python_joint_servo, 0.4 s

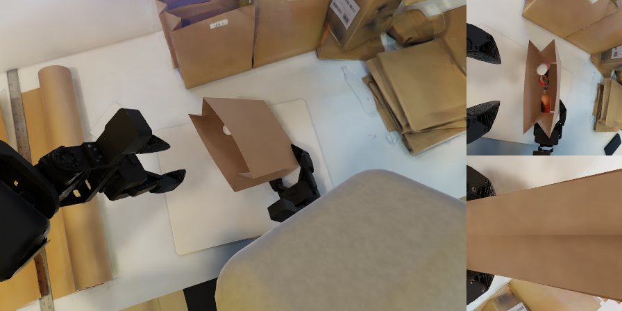R joints 25 -23 36 -111 21 24 -35, 349 -143 53, 94 -5 -33, 18 -76 63, 69. L joints -45 69 -36 -141 64 68 -25, 348 119 285, 17 -58 -80, -96 -27 0, 54. Camera 155 58 909, 26 -8 -96, -30 -95 0
right.servo_j([0.443, -0.401, 0.630, -1.938, 0.366, 0.418, -0.615])
right.gripper.move(0.069)
left.servo_j([-0.786, 1.210, -0.630, -2.465, 1.115, 1.189, -0.436])
left.gripper.move(0.054)

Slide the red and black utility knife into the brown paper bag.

right.servo_j([0.474, -0.428, 0.581, -1.940, 0.252, 0.302, -0.578])
right.gripper.move(0.027)
left.servo_j([-0.811, 1.229, -0.647, -2.462, 1.128, 1.179, -0.440])
